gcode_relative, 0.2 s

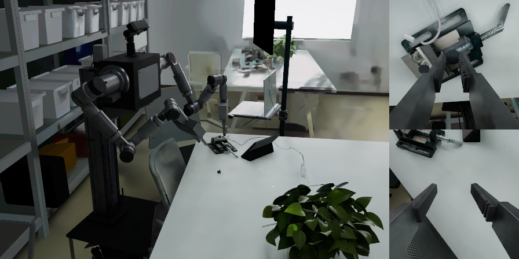R 364 17 149, 31 55 -77, 87 -50 -1, 44. L 400 308 104, 6 -6 -100, 20 -98 7, 17. Camera 940 -1679 870, -32 88 -34, 94 34 0

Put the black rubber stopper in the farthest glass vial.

T1 G91 G1 X0.0 Y0.0 Z0.0 A0.0 B0.0 C0.0 S43.7
T2 G91 G1 X-4.4 Y17.6 Z2.0 A1.5 B-0.4 C9.7 S0.0
